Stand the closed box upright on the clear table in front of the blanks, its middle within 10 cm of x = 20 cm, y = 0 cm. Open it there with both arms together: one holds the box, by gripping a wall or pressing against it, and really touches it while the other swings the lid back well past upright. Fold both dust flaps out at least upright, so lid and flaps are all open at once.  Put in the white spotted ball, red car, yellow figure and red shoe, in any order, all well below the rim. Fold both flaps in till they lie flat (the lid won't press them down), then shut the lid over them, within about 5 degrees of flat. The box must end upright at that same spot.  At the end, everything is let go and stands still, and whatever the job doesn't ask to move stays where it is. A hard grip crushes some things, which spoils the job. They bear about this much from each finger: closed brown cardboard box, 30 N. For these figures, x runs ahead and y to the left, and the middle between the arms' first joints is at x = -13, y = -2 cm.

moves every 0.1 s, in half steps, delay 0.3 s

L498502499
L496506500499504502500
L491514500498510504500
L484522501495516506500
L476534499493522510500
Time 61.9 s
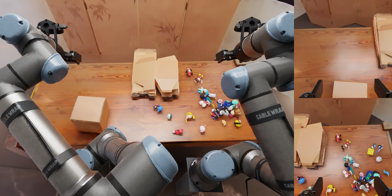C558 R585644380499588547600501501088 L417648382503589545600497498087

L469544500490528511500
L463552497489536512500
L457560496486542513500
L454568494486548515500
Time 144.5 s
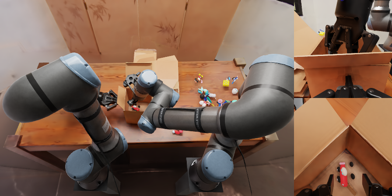C558 R483722379478595522572500570053 L469720374596527497498496400000

R582328454
R585348451
R584364453
R572392460
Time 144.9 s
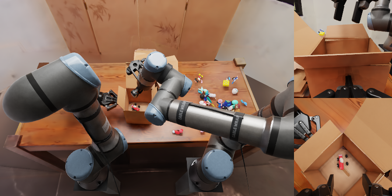C558 R491694375478595522572500570053 L469720374596527497498496400000

R550428472
R531460482
R516480490
R507492495
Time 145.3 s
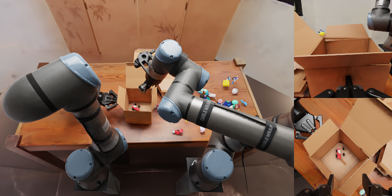C558 R501678369478595522572500570053 L469720374596527497498496400000

hold
hold
hold
hold
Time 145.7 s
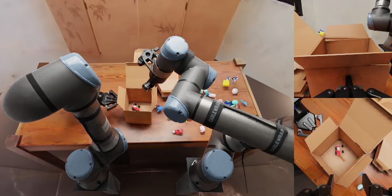C558 R503674368478595522572500570053 L469720374596527497498496400000

hold
R504508497501498498500
R520528492499490493500
R543558482499478488500
R572592469497464480500
R599624456495452475500
R621648443492440471500
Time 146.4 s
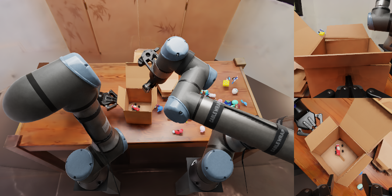C558 R504675367479595522571500571053 L469720374596527497498496400000

R638668431489432468500
R648678420487426469500
R652678413484424469500
R648670412482428473500
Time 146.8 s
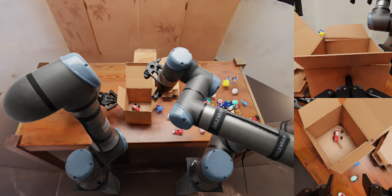C558 R515688362485597516556495583053 L469720374596527497498496400000

R635654416482434478500
R614630426484444483500
R587598443487458486500
R557564462491472491500
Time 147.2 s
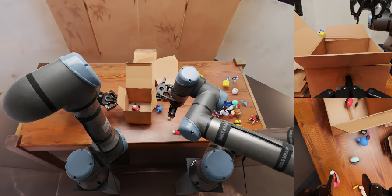C558 R532709353494600507527495596053 L469720374596527497498496400000

R534538477496484495500
R518520487496492498500
R510510494
R505504498
